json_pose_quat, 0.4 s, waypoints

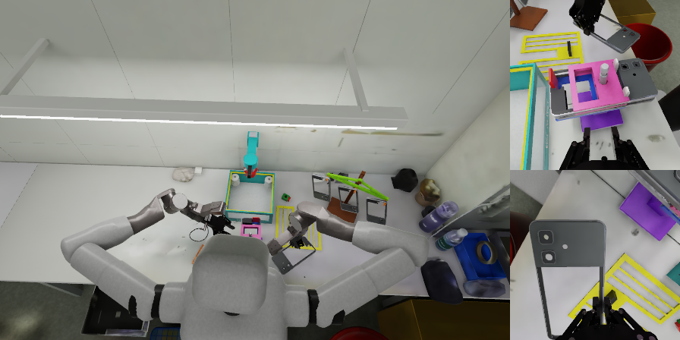R 283 -205 114, -1 2 -100, 81 58 0, 6. L 314 54 148, -17 -76 -63, -98 18 4, 28. Camera -126 -46 1235, 57 1 -82, 3 -100 1
{"right": {"position": [0.283, -0.205, 0.114], "rotation": [0.008, -0.456, -0.890, -0.005], "gripper": 0.006}, "left": {"position": [0.314, 0.054, 0.148], "rotation": [0.341, 0.584, -0.689, 0.260], "gripper": 0.028}}

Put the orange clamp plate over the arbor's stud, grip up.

{"right": {"position": [0.295, -0.120, 0.181], "rotation": [0.002, -0.243, -0.970, -0.002], "gripper": 0.000}, "left": {"position": [0.275, 0.158, 0.054], "rotation": [0.417, 0.482, -0.720, 0.276]}}
